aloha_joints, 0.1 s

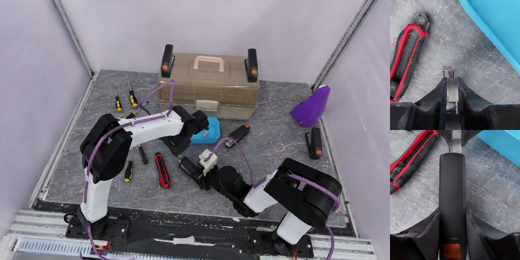R joints 54 97 16 62 3 0, 219 -8 49, 58 75 -32, 79 -61 0, 29. L joints -44 116 87 -65 -25 -96, 293 77 58, 24 35 -90, 79 -62 -3, 11. Camera -127 -19 854, 55 3 -83, 7 -100 1
[-0.771, 2.029, 1.524, -1.135, -0.444, -1.684, 0.13, 0.943, 1.697, 0.279, 1.088, 0.044, 0.000, 0.32]

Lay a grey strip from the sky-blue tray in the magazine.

[-0.771, 2.020, 1.504, -1.131, -0.444, -1.683, 0.00, 0.943, 1.697, 0.279, 1.088, 0.044, 0.000, 0.00]
